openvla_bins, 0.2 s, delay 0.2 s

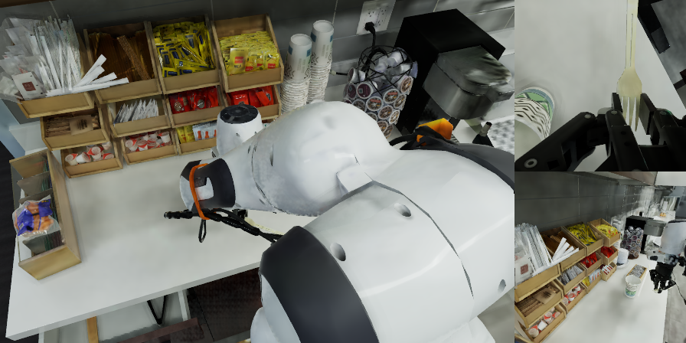R -38 117 890, -1 64 77, -29 73 -62, 22. Camera 904, 1 -61 -79

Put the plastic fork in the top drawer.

105 140 119 125 97 98 0
